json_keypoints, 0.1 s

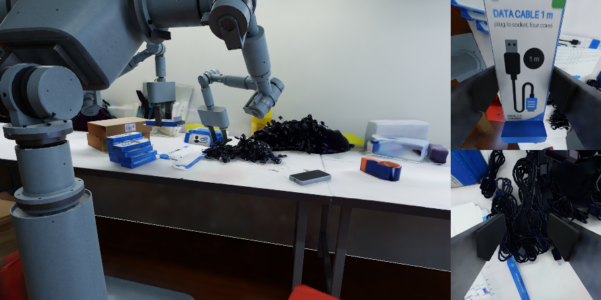R 585 -171 80, 34 -14 -93, -39 -92 0, 61. L 414 36 185, 0 0 -100, 99 -16 0, 62. Camera -647 -542 382, 93 26 -26, 27 -96 0
{"right": {"points": [543.3, -154.0, 191.7, 600.3, -133.2, 80.4, 568.9, -208.3, 80.0]}, "left": {"points": [414.4, 36.0, 305.5, 454.7, 29.4, 185.5, 374.2, 42.3, 185.5]}}

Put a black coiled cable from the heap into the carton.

{"right": {"points": [543.5, -153.9, 189.7, 600.5, -132.8, 78.4, 568.7, -208.5, 78.1]}, "left": {"points": [414.3, 36.3, 305.5, 447.9, 30.8, 185.5, 380.7, 41.5, 185.5]}}
